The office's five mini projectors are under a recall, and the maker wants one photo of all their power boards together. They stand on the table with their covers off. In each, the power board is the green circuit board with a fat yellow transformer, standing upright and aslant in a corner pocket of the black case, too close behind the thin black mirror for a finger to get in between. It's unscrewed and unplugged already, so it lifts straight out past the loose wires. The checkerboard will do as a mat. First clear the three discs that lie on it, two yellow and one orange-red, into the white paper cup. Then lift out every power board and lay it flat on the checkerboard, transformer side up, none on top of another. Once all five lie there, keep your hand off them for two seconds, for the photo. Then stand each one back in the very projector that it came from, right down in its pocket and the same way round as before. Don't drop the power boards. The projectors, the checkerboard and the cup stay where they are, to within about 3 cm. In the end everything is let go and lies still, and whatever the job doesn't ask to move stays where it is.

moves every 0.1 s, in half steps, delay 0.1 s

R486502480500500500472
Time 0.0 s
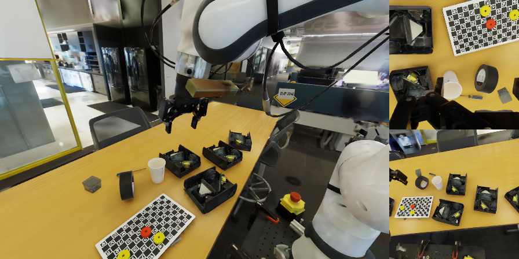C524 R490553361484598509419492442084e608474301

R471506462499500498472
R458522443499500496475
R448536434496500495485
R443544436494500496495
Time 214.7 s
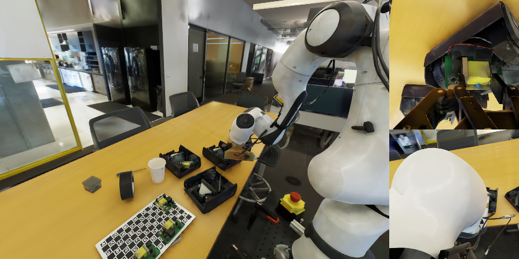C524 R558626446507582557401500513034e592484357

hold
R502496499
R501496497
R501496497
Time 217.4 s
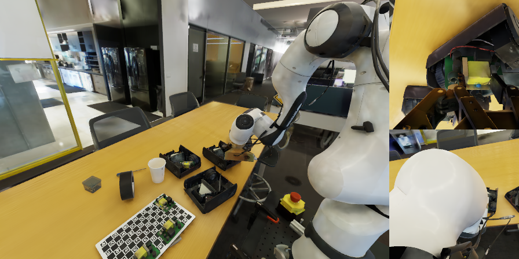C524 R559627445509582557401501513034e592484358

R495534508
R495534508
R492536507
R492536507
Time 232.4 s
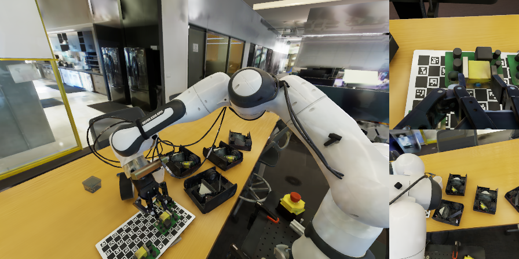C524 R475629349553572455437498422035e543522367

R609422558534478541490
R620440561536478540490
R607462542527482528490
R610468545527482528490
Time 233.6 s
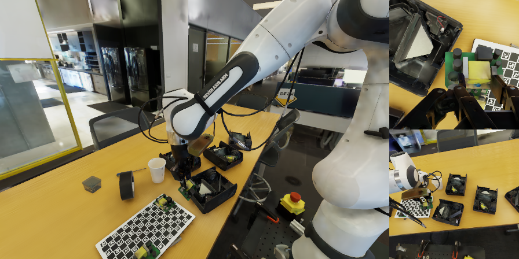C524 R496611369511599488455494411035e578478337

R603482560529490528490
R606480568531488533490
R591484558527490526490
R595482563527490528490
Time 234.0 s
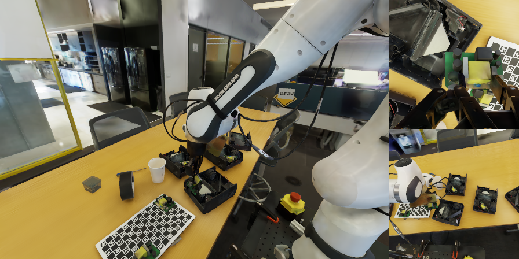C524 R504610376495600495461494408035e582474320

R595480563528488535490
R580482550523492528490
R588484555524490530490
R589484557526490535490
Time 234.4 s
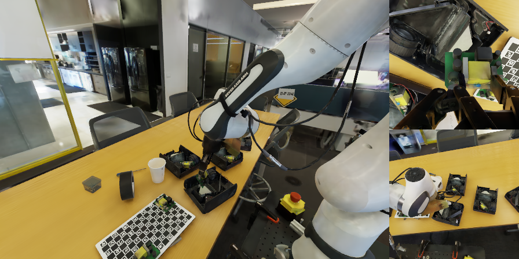C524 R512609383479598502466495406035e586473314

R577486547521492529490
R586488549522490530490
R588488555522488537490
R575488543519492529490
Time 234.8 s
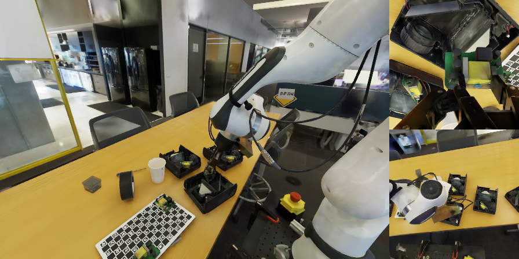C524 R520608390463593506472495404035e591472314

R582492551521492533490
R587494551521488539490
R568494535515490531490
R569502539514490531490
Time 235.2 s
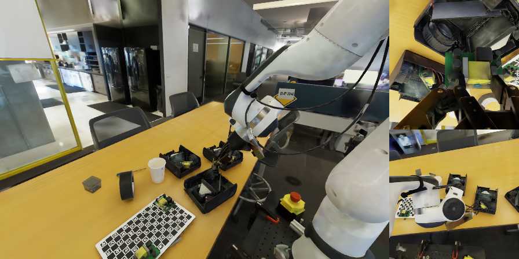C524 R529608398447584510477497403035e594472318

R562506537511492530490
R561508538511492530490
R552506537511496524490
R541514532509498518490
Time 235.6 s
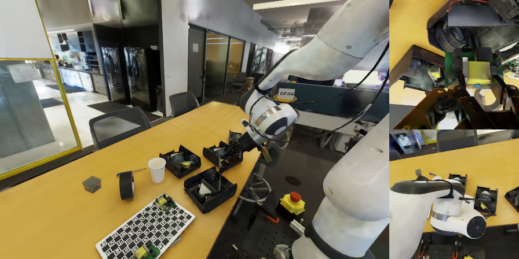C524 R537609403435576509483497402035e596472322

R527520522509500512490
R521522516507500508490
R520522514506502506490
R520518514505502507490
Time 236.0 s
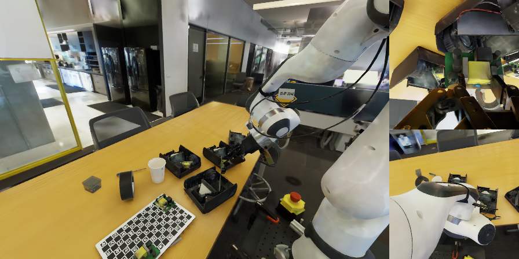C524 R539612405432573509485498401035e595473328

R522514513506504506490
R522508513506504506490
R521508510506504506490
R518508508506504506490
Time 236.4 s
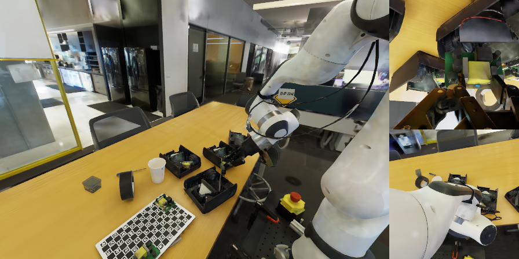C524 R540615406431572508485497401035e593474333

R518506508506504506490
R517502506506504504490
R518496508506504504490
R517492506506504504490
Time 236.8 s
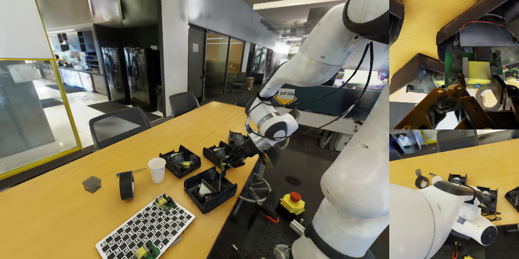C524 R540617406431572508485497401035e592474335

R517492506508504505490
R518492504506504504490
R516492503506504504490
R512494498
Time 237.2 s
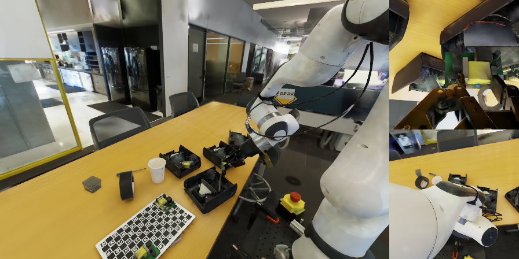C524 R541617408430571510485499401035e592475335

R506494494
R501494491
R499494492
R498492494
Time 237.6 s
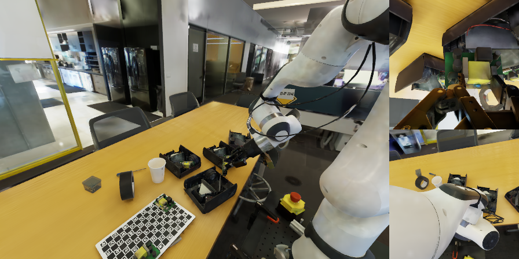C524 R542617408430570511484499401035e593475335

R499494496
R499496498
hold
hold
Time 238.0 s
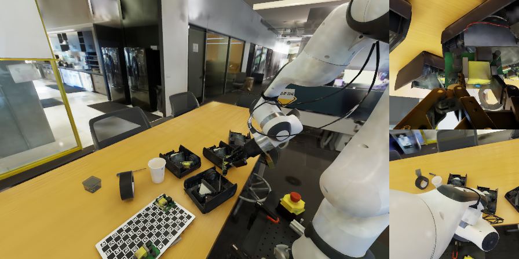C524 R542616407430570512484500401035e593474334

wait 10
R500506500
R502510499
R501516497
R503520497
R502518499502500499490
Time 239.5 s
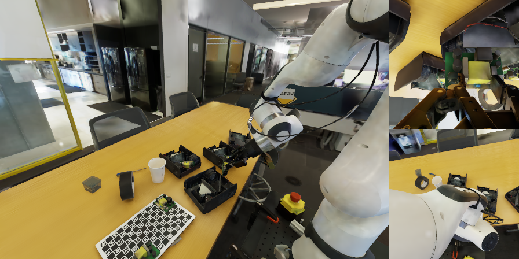C524 R542617407430570511483499401035e593474334

R503520501
R501522502
R501520502
R499520504
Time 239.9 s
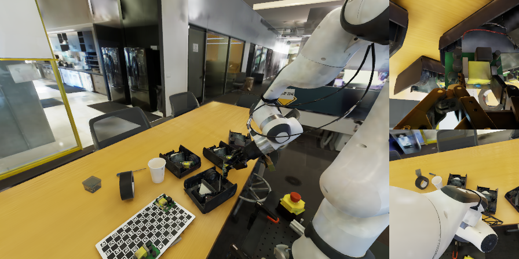C524 R543619406430570512483499401035e592475336

R498520505
R496518508
R496518506
R492518503
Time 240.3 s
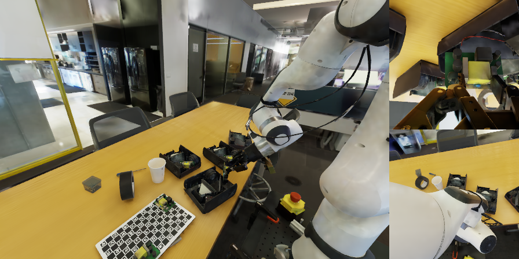C524 R543622405430571512483499402035e592475338

R491514503
R489512500
R488510496
R488508496
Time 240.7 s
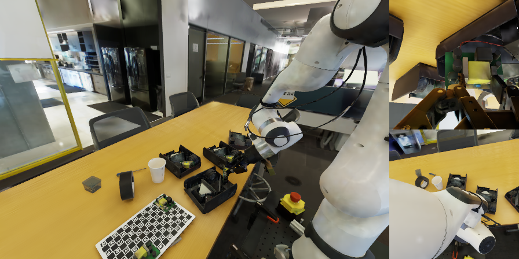C524 R543623404430571512482499402035e591476339

R488506491
R487506488
R489504487
R490504484
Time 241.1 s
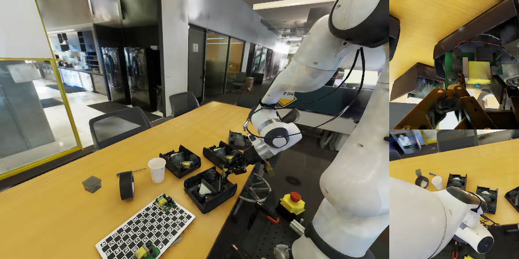C524 R542624403430570512482499402035e590476340

R491504482
R492504484
R492504484
R493506486
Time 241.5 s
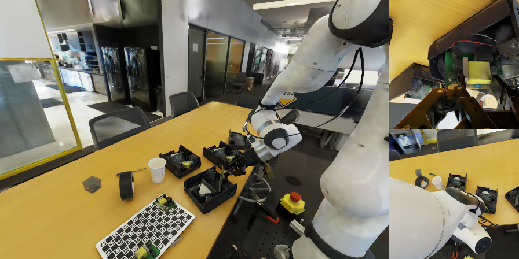C524 R541625401430570512483499402035e590476340

R495508491
R498510494
R499510498
R499508498
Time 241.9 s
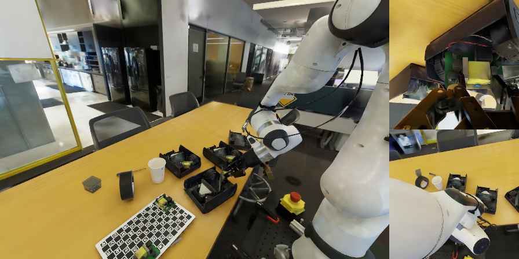C524 R540625400430570512483499402035e590476340

R497508499
R497506499
R497506499
R497506499
R497506499
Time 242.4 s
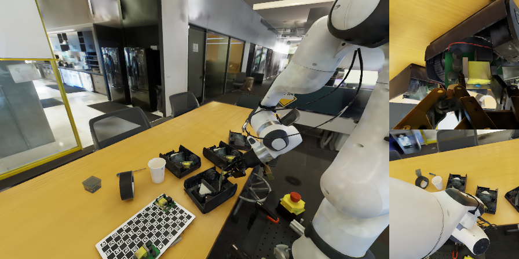C524 R540626400430570512483500401035e590476340

R497504499
hold
hold
hold
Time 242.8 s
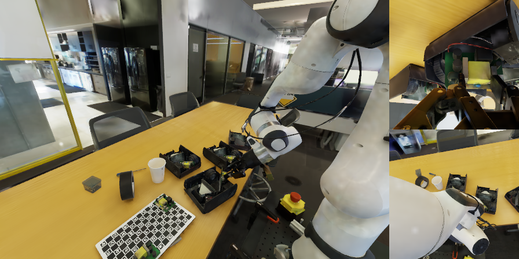C524 R540626400430570512483501401035e589476340

hold
R499504503
R499506504
R500512506
R499516509
R499514509
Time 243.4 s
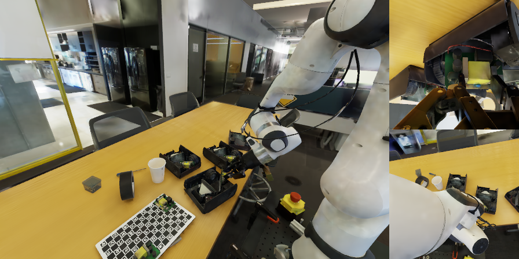C524 R540627400430570512484500401035e589477342

R498514507
R498514507
R496510508
R496510508
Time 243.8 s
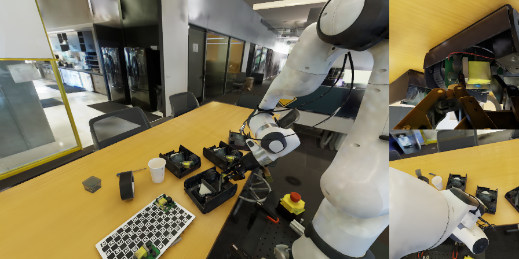C524 R540630400431571512484500401035e587478344

R496512508
R496510506
R498510505
R498512505
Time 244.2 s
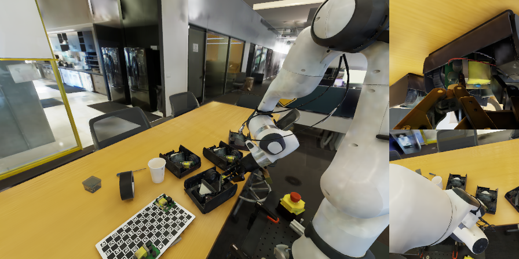C524 R540632400431571512484500401035e586479347

R499508504
R499508504
R501506504
R501504504
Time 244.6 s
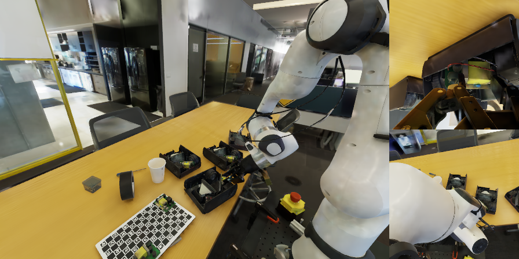C524 R540634400431571512484500401035e586480348

R501502504
R501502504
R501502504
R501502504
R501502504
R501502504
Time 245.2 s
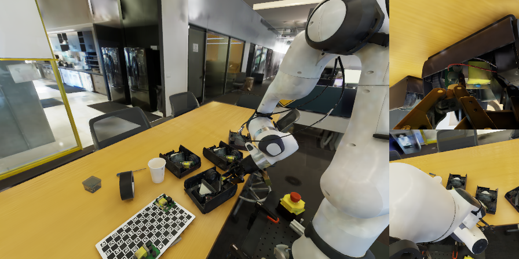C524 R540634400430571512484501401035e585480349

R503502503
R503500503
R503502503
hold
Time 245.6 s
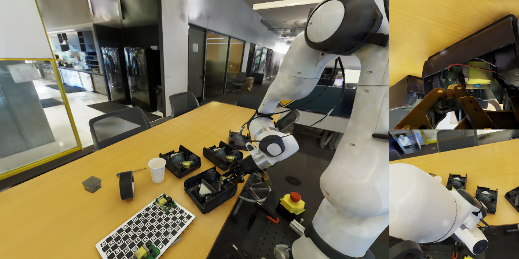C524 R540634400430570512484500401035e586480349

R503500503499500498515
R503500503499500498515
R503500503499500498515
R503502501499500498508
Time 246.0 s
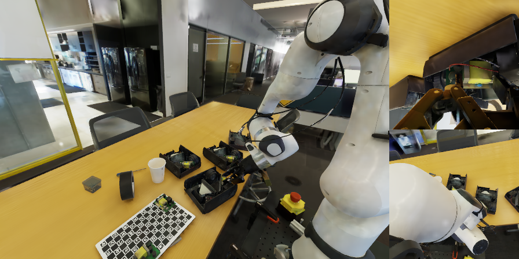C524 R540634401430570512483501401045e586480349

R502502495
R504500492
R504500492
R504498492
R504498492
R504498492
R504498492
R507494489
R511488483
R511458483
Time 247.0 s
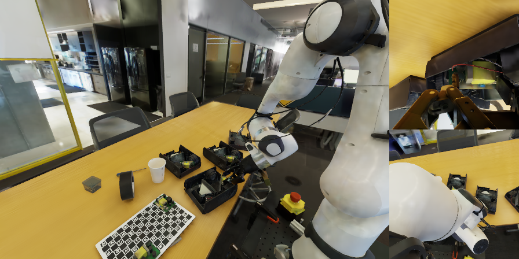C524 R540634401430570512483501401049e586480349

R511428483
R484420478500494489500
R452418475499488481500
R442430476499488481500
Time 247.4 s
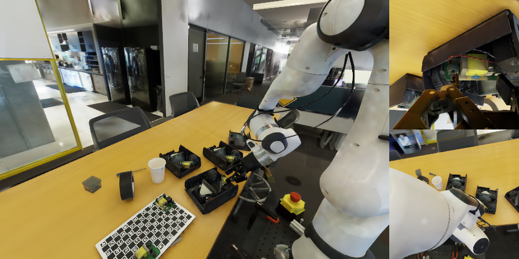C524 R541629398433573509486500401049e588477343

R430446470499482473500
R429460468498480467500
R426472467500476460500
R419476470502476459500
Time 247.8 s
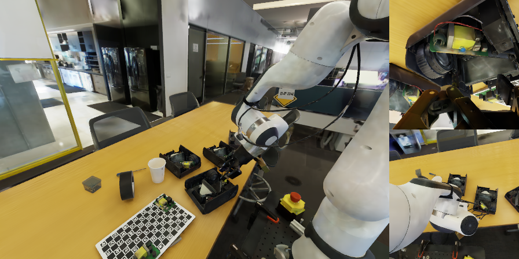C524 R533623394445584501497500400049e588474332

R414478474502476459500
R413482476503476461500
R415486478505476460500
R417490477506478459500
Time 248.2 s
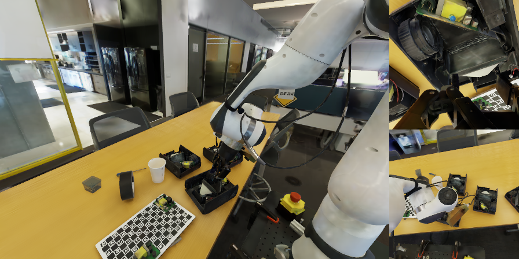C524 R523621388467594495513500401049e585474328

R417496477506478459500
R416502473506478457500
R414508469503478456500
R417508471505478456500
